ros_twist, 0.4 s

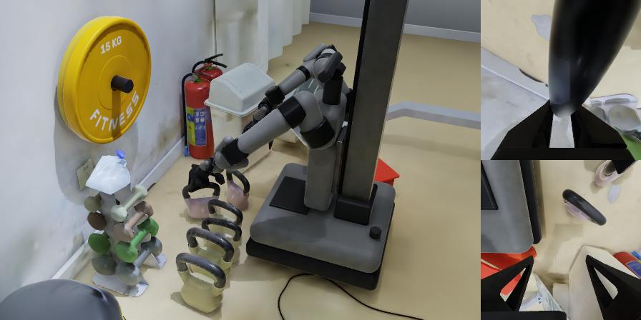R 293 -170 278, -3 2 -100, 100 1 -3, 89. L 511 54 148, 52 7 -85, -55 79 -27, 25. Camera -276 1480 1393, 31 -77 -56, -93 -37 0

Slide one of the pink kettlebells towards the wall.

right_twist: {linear: {x: 0.000, y: 0.000, z: 0.000}, angular: {x: 0.00, y: 0.00, z: 0.00}}
right_gripper: {position: 0.089}
left_twist: {linear: {x: 0.082, y: 0.038, z: -0.004}, angular: {x: 0.01, y: 0.00, z: -0.03}}
left_gripper: {position: 0.000}
